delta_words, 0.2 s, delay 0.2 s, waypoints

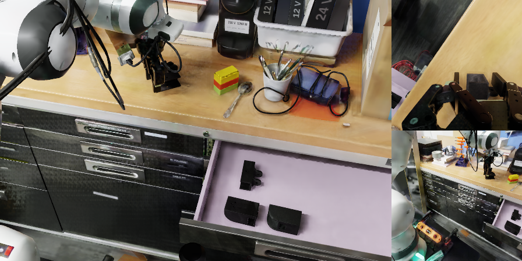R -118 825 998, 0 100 -2, -39 2 92, 54. Camera 1197, 0 71 70, 100 0 0

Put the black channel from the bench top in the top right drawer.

R right 4 down 2 away 4 tipaway 1 close 40
